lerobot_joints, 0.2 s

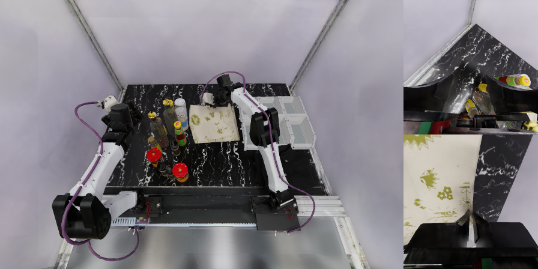R joints 23 143 128 -47 -12 -77, 550 -76 63, 36 38 -85, 90 12 43, 9. L joints -2 64 46 -10 -26 -27, 349 360 211, 81 42 -42, 54 -81 23, 86. Camera -121 11 854, 51 1 -86, 0 -100 -1
{"right_j1.pos": 22.7, "right_j2.pos": 143.2, "right_j3.pos": 128.4, "right_j4.pos": -46.8, "right_j5.pos": -12.2, "right_j6.pos": -76.5, "right_grip.pos": 10, "left_j1.pos": -1.8, "left_j2.pos": 63.7, "left_j3.pos": 46.2, "left_j4.pos": -9.9, "left_j5.pos": -25.9, "left_j6.pos": -26.8, "left_grip.pos": 100}

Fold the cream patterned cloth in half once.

{"right_j1.pos": 22.5, "right_j2.pos": 143.5, "right_j3.pos": 129.0, "right_j4.pos": -44.8, "right_j5.pos": -11.6, "right_j6.pos": -76.6, "right_grip.pos": 30, "left_j1.pos": -1.8, "left_j2.pos": 63.7, "left_j3.pos": 46.2, "left_j4.pos": -9.9, "left_j5.pos": -25.9, "left_j6.pos": -26.8, "left_grip.pos": 100}
